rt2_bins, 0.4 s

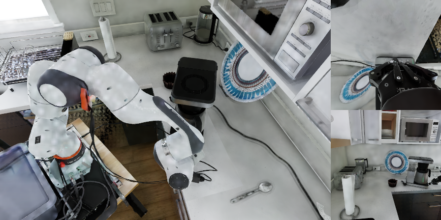R 427 -364 28, 65 40 -65, -53 85 -1, 0. Camera 39 -602 873, 43 44 -79, 71 -70 0

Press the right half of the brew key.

0 127 127 128 129 128 128 255
